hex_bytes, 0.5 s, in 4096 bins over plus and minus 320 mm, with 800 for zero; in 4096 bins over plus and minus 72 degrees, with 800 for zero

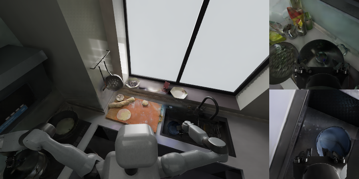R 466 1345 514, -2 98 18, -4 -18 98, 37. L -931 954 168, -45 87 -21, -42 0 91, 89. Camera 1499, -2 74 67, 100 3 0

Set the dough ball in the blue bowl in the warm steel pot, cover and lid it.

7DA8038F78008008009997C483092A7FD8098021FD
